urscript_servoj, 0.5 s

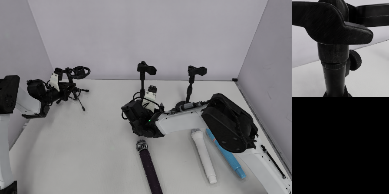R joints 57 138 97 7 70 37, 429 -24 120, 94 -27 -20, 29 96 5, 77. L joints 8 133 69 57 38 1, 573 374 112, 85 -51 -11, -51 -86 5, 14. Camera -182 8 680, 76 0 -65, 0 -100 1
servoj([1.0023, 2.4124, 1.6860, 0.1171, 1.2226, 0.6436]) # right
rq_move(49) # right
servoj([0.1418, 2.3164, 1.1980, 0.9909, 0.6693, 0.0196]) # left
rq_move(219) # left

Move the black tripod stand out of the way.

servoj([1.0373, 2.6111, 1.9574, 0.2450, 1.3459, 0.4055]) # right
rq_move(51) # right
servoj([0.1442, 2.3675, 1.2209, 1.0728, 0.6623, 0.0242]) # left
rq_move(255) # left
